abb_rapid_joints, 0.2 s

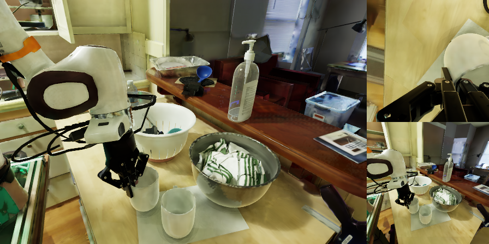R joints 2 -15 -35 -163 -43 155 76, 339 -197 90, 7 -22 -97, 94 34 -1, 7. Camera 278 -590 494, 40 79 -47, 90 -43 4
MoveAbsJ [2.0,-15.1,-34.7,-162.9,-43.0,155.4,76.1], vmax, fine, tool0;
g_MoveTo 7.2;

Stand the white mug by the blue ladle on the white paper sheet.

MoveAbsJ [2.1,-11.2,-35.2,-162.5,-43.5,159.2,77.0], vmax, fine, tool0;
g_MoveTo 0.0;
